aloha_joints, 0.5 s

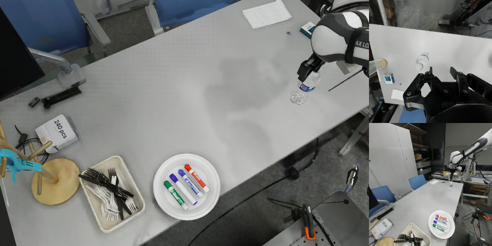R joints -68 23 39 -107 -19 125 -26, 530 -345 237, 2 -3 -100, -9 100 -3, 60. Camera 277 276 934, 40 -24 -89, -53 -85 0
[-1.194, 0.396, 0.685, -1.866, -0.327, 2.189, -0.454, 0.68]

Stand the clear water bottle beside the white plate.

[-1.167, 0.534, 0.633, -1.644, -0.350, 2.065, -0.562, 0.67]
